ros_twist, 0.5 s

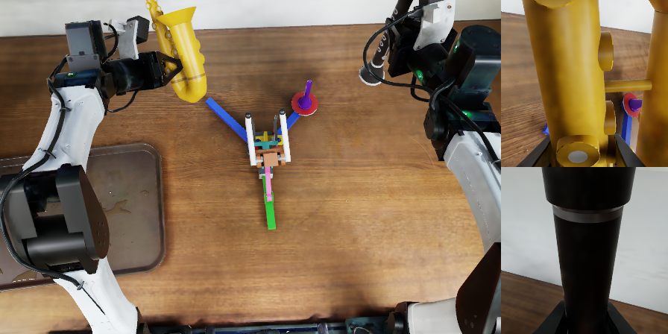R 506 -237 313, 95 26 -20, 27 -96 2, 22. L 522 174 187, 52 -67 -52, -31 -72 62, 35. Camera 27 35 890, 36 -1 -93, -4 -100 0

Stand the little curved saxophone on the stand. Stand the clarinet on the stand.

right_twist: {linear: {x: 0.000, y: 0.000, z: 0.000}, angular: {x: 0.00, y: 0.00, z: 0.00}}
right_gripper: {position: 0.008}
left_twist: {linear: {x: -0.001, y: -0.055, z: 0.023}, angular: {x: 0.03, y: -0.31, z: -0.27}}
left_gripper: {position: 0.020}
